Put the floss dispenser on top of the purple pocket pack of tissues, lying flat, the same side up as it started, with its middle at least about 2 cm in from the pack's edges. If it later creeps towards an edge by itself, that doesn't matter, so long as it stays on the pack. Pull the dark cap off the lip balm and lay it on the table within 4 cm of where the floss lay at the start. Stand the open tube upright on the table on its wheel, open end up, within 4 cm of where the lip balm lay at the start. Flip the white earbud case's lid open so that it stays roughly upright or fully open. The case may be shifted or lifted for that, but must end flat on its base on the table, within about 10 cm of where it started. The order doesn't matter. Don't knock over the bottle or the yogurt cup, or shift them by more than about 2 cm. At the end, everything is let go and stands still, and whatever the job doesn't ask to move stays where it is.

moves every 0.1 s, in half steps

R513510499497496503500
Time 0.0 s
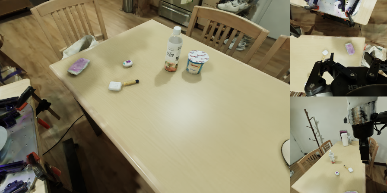C552 R410540374501599489428509569088e343463282

R528520499493490508500
R549538496487484515500
R568552496482478519500
R570550499484480518500
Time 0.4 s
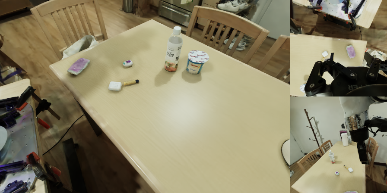C552 R415546372497599484423508563088e348461286

R573556502482480519500
R574560504481480517500
R577564505481478517500
R579568504481476517500
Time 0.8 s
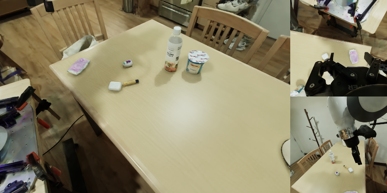C552 R423555371490596474417506555088e360459297

R579572504481476517500
R580574503481478515500
R562552505487484510500
R561552508487484510500
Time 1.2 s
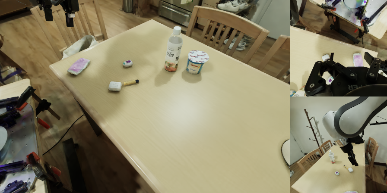C552 R432566371486592464411505546088e373459307

R562554505485482511500
R569562502483480510500
R555550501486486508500
R557556501484486509500
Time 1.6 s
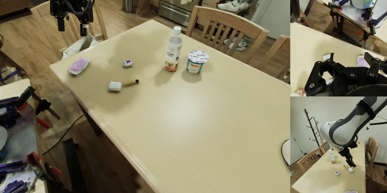C552 R439574371485589456408504539088e383461315

R560560502484484509500
R565566499481482511500
R552550499486486508500
R554554498484486509500
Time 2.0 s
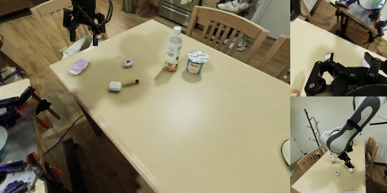C552 R446584371486585449405503532088e393466322

R556556497482486508500
R562564496480484509500
R549548496484488507500
R549554498482488508500
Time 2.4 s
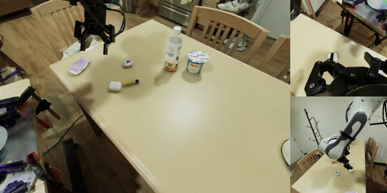C552 R452593371487581442403502525088e401472329

R553556496479486507500
R557564496477484508500
R545548497483488506500
R543550498483488506500
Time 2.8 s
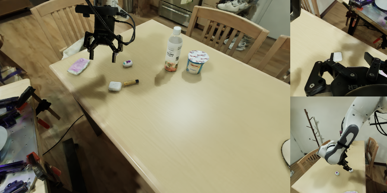C552 R458603370488576436402501519088e409480335

R541544499485488505500
R540540497484488503500
R537536499484490503500
R531530497486492502500
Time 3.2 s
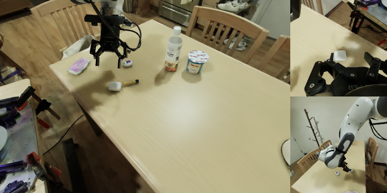C552 R462610370490572431401500514088e413486340

R528522499488494503500
R525516498490494502500
R523510496492494501500
R521508497491494500500
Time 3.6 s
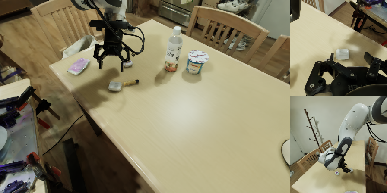C552 R465614370491570429401500513088e416491343

R518506496491494500500
R518506496491494500500
R515504495492496501500
R513500494492496501500
